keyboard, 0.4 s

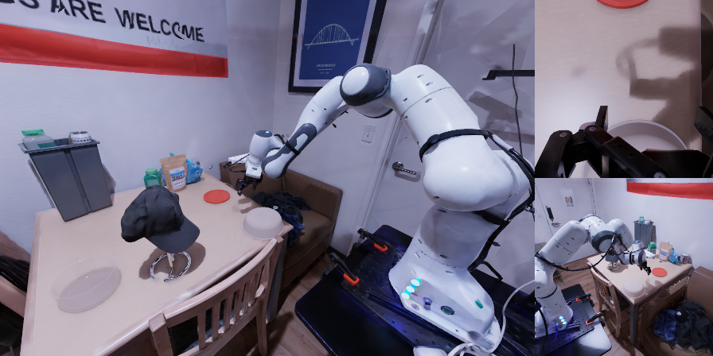R -79 486 876, -23 94 25, 72 0 69, 88. Camera 620, 2 42 91, 100 -6 0

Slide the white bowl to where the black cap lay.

> r5
